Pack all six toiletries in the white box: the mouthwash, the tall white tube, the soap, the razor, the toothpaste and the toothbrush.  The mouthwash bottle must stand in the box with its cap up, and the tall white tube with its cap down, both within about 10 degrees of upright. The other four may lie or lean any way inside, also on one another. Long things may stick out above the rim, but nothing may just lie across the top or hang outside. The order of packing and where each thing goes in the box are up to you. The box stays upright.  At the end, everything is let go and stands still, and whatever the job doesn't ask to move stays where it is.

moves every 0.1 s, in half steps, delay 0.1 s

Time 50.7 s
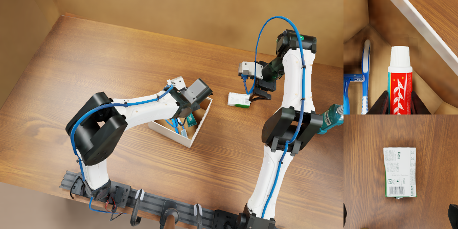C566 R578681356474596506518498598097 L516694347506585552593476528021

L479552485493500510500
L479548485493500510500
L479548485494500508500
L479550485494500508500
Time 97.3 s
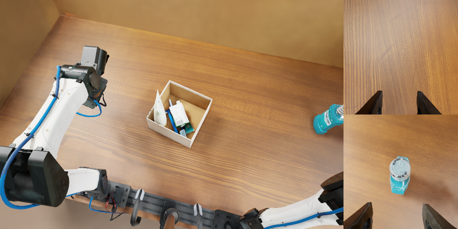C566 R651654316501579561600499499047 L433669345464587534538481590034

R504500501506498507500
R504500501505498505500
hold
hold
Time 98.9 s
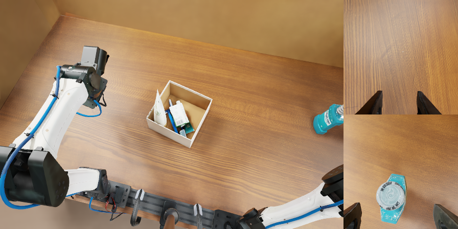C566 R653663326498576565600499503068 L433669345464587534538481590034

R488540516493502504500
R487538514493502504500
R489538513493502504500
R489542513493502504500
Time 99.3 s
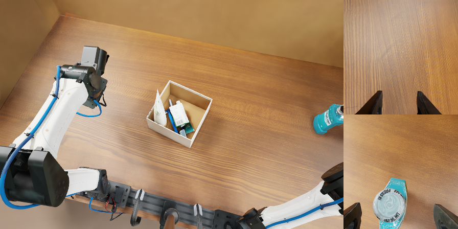C566 R653666328498576565600500504068 L433669345464587534538481590034

R489542513493502504500
R489538511493502504500
R488532508493502504500
R487528506493502504500
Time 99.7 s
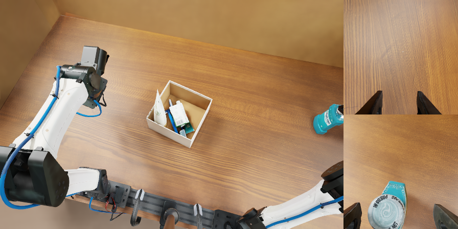C566 R654668329498576565600500504068 L433669345464587534538481590034

R489526505493502504500
R489526505492502502500
R489526505492502502500
R490520503494502502500
R496512499
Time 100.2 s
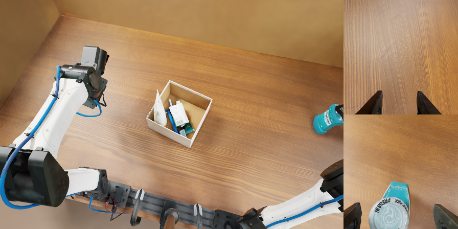C566 R652671330497577564600501503068 L433669345464587534538481590034

R499504498
hold
hold
hold
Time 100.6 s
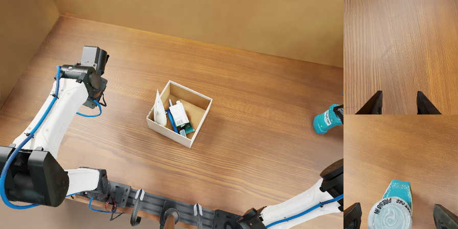C566 R652672330497578563600502502068 L433669345464587534538481590034

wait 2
R498496501
R498496501
R498496501
R500494500
R500494500
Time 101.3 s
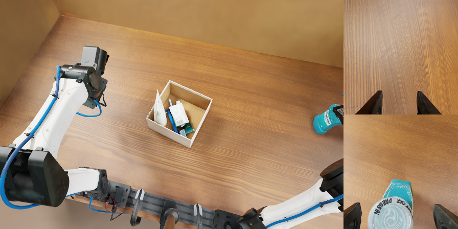C566 R652672330497578563600502502068 L433669345464587534538481590034

R500494500502500499492
R500494500502500499492
R500494500502500499484
R500494500502500499484
R500494500502500499484
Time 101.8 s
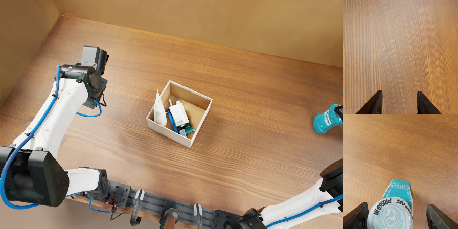C566 R652672330497578563600502502048 L433669345464587534538481590034

R500494500502500499484
R500494500502500499484
R500494500500500500484
R500494500500500500484
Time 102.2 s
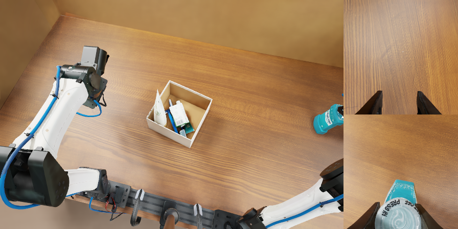C566 R652672330497578563600502502032 L433669345464587534538481590034

R500494500500500500492
R500494500502500499492
R506476507502500499492
R512460513
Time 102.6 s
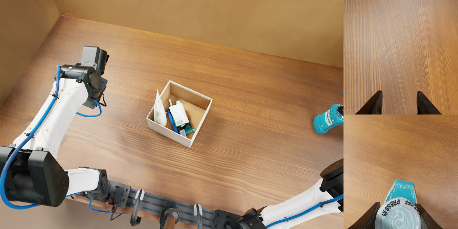C566 R652672330497578562600502502032 L433669345464587534538481590034

R513436517
R517420524507498494490
R483416521507494494490
R456418521507492496490
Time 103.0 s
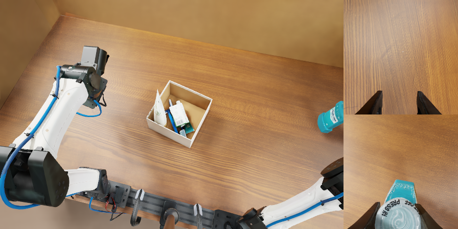C566 R652662330496579561600503502032 L433669345464587534538481590034

R434428517505490496490
R424412511509490493490
R421398508511492489490
R440418502510494491490
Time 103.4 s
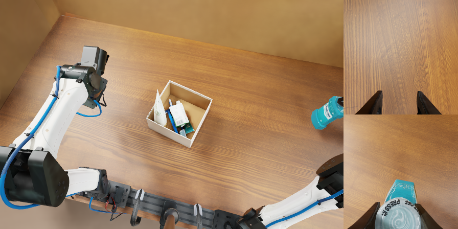C566 R641656332492580560600504508032 L433669345464587534538481590034

R438436501507494496490
R432452501506494498490
R419454500504494499490
R410442505506492498490
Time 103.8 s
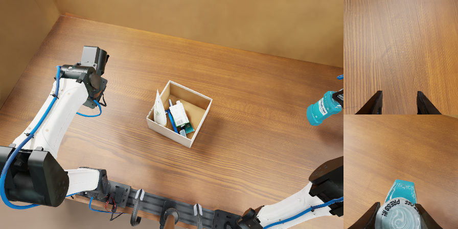C566 R630651332490580559599504511032 L433669345464587534538481590034

R410436507507492496490
R412440506508492498490
R438456503506496498490
R440462502504496499490
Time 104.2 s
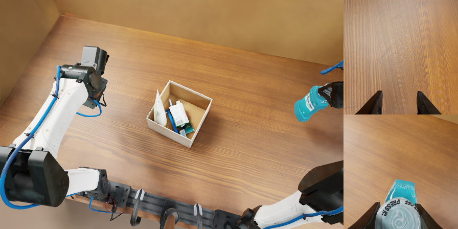C566 R616644333488579560599502517032 L433669345464587534538481590034

R434464502504496499490
R418460502504492499490
R434460502506494498490
R436458501506496498490
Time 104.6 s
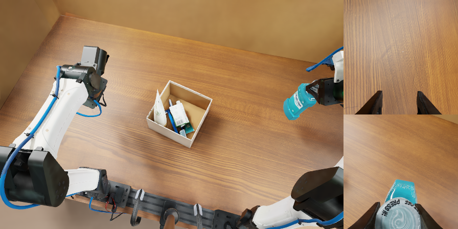C566 R605641334485579559598502521032 L433669345464587534538481590034

R432464501506496498490
R418464502504494499490
R438466503506496500490
R440466502506496500490
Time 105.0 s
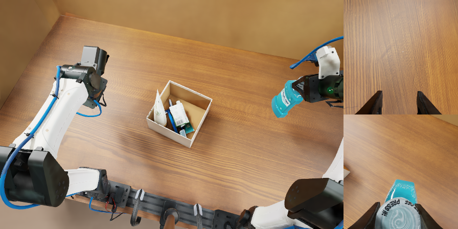C566 R594638335483579559597502526032 L433669345464587534538481590034

R436470501504496499490
R420468504504494499490
R440468502506496498490
R442468500506498498490
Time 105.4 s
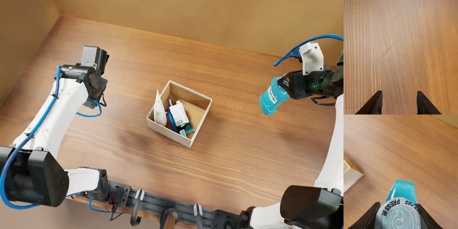C566 R582635336480579558595502530032 L433669345464587534538481590034

R438470501504498499490
R422470503504496499490
R443472504
R445470503506498498490
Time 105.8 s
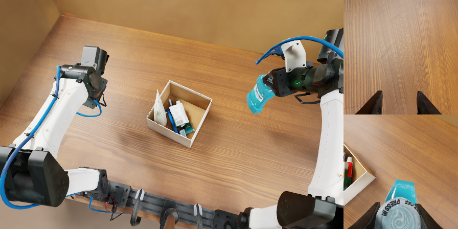C566 R570634337477579556594503534032 L433669345464587534538481590034

R441470504506498498490
R424466505508496498490
R445464505510498499490
R448464506510500499490
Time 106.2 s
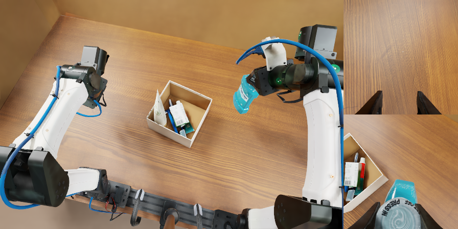C566 R559634337474581553592504539032 L433669345464587534538481590034

R443464510512500497490
R425464513512496497490
R446462513512498499490
R450466516515500500490
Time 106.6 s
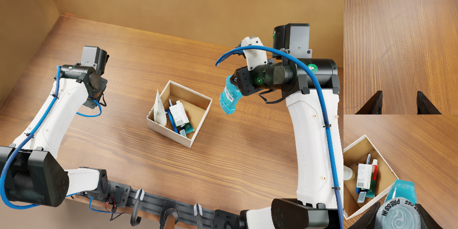C566 R547634336472581551590504543032 L433669345464587534538481590034

R446470523514502498490
R432476523514498498490
R453480517508500500490
R463486523508502500490
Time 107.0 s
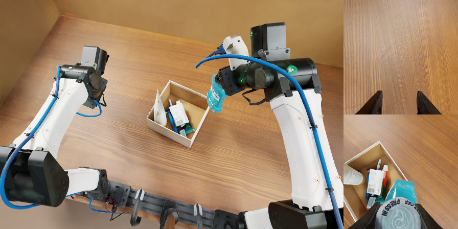C566 R536633337470580552588503547032 L433669345464587534538481590034

R470494527508504498490
R463496529508502498490
R466498526506500500490
R479496522506502498490
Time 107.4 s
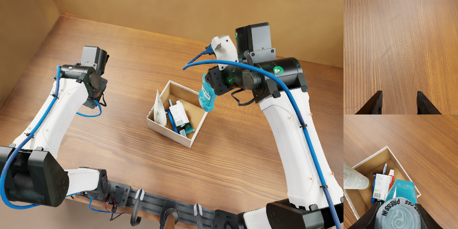C566 R531634338469580552588502548032 L433669345464587534538481590034

R484496523508502498490
R484496523508502498490
R484500523506502498490
R485506521
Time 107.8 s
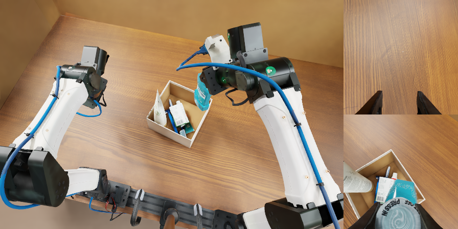C566 R528633339469579553587502548032 L433669345464587534538481590034

R485506521
R483506521
R489506520
R493506521
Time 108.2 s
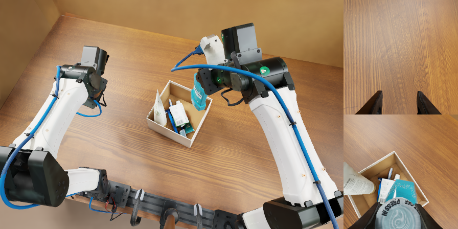C566 R525634339468578553587502549032 L433669345464587534538481590034

R499506519
R499504519
R499504519
R499502519
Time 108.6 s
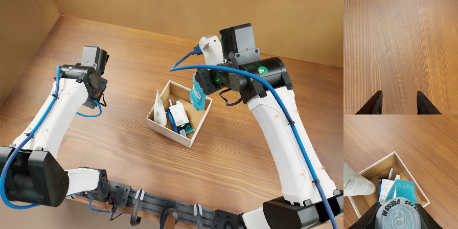C566 R525634340469578554588502548032 L433669345464587534538481590034

R500502515
R500498508
R502492506
R501490502
